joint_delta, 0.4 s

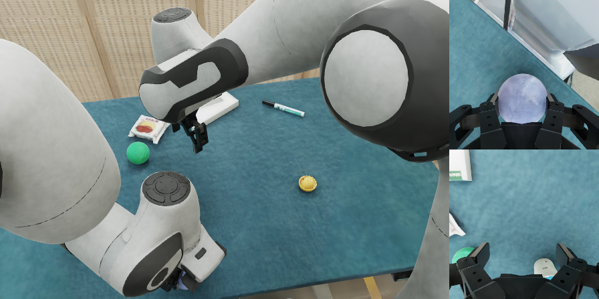R joints 1 26 30 -111 -18 133 48, 543 51 141, 0 1 -100, -80 -61 -1, 85. L joints -36 2 -2 -170 1 172 51, 248 58 35, -1 1 -100, -72 69 1, 50. Camera -29 -12 771, 65 -4 -76, -6 -100 0

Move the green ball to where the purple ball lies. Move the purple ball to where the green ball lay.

L502467495497492470505535
